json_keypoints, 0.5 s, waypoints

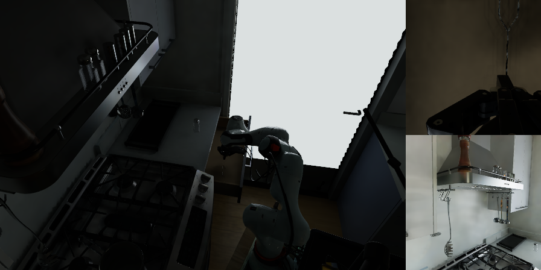R 480 -544 -130, 15 9 -99, 87 47 17, 1. Camera -52 642 1205, 38 -65 -66, -86 -51 0
{"arm": {"points": [462.1, -554.4, -12.0, 470.3, -548.6, -132.1, 488.8, -538.6, -128.4]}}

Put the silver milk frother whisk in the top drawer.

{"arm": {"points": [471.0, -600.5, -30.9, 461.5, -604.9, -150.8, 479.1, -595.3, -150.9]}}
